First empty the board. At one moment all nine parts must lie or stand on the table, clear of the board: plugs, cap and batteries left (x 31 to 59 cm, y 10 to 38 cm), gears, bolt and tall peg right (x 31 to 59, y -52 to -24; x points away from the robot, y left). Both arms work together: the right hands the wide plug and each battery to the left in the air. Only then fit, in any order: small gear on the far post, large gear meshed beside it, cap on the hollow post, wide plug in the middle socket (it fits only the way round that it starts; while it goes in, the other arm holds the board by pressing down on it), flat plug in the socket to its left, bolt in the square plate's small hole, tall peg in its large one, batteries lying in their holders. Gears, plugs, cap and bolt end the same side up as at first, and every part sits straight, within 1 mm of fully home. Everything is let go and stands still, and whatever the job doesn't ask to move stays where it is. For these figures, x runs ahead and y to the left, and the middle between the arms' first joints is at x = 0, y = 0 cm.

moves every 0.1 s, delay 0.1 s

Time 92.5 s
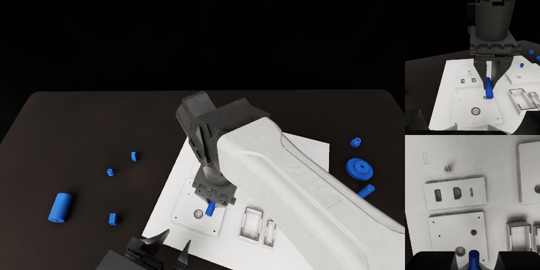C554 R504623297506598520591503459012 L487620281542516589590503457043

R490498501 L514489502503500496500
R491498500 L514490502503499496500
R494497501 L512489503503499496500
R497497500 L509489504502498496500
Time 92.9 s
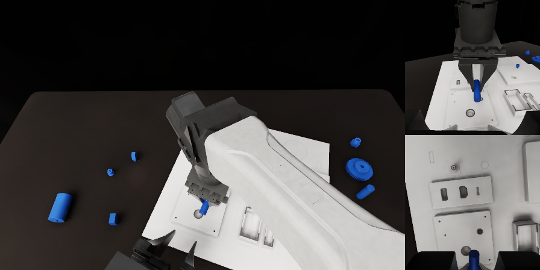C554 R501623298507598520591502459012 L490620281543516589590503456043

R499497499 L506489504502498496500
R499497499 L505489504502498496500
R499497499 L505491503502498496500
R499497499 L505491503502498496500
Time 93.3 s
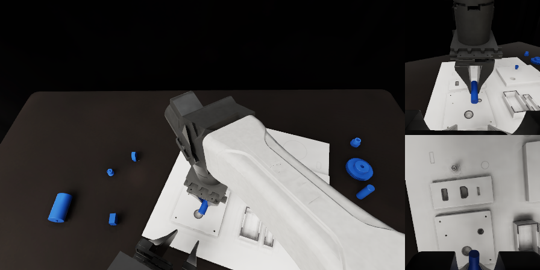C554 R500623298507598520591502459012 L491620281543515589590502456043

R498498500 L505492503502499496500
L503494502501499497500
L501497501
hold
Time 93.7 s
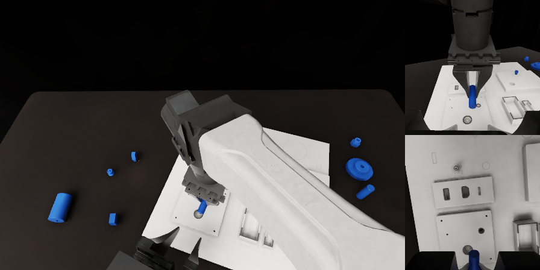C554 R500622298508598521591501460012 L492618282543512590590500457043

hold
hold
hold
L504501507
L507502514
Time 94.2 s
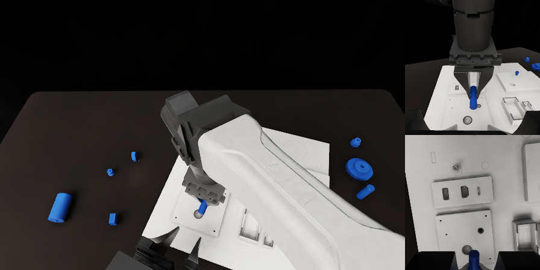C554 R500622298509598520591500460012 L492618282542512590591500458043

L510503520
L509504521
L506503515
L506502513
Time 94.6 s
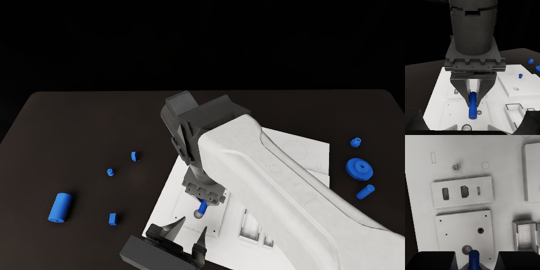C554 R500622298509598520591500460012 L495619288540512591591500459043

L505503511
L505503512
L505503511
L504503509
